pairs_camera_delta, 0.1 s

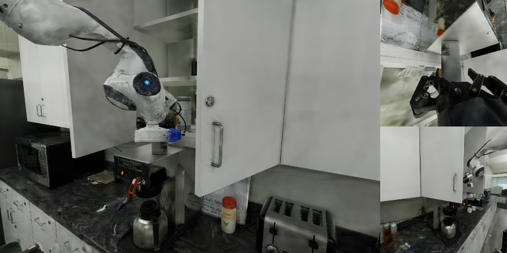R -139 15 799, -8 37 93, -100 0 -8, 89. Camera 688, 1 -99 -14

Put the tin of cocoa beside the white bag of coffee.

position x=+0 y=+17 z=+40 rotation rx=-0.2 ry=-0.5 rz=-0.1 grip=-1
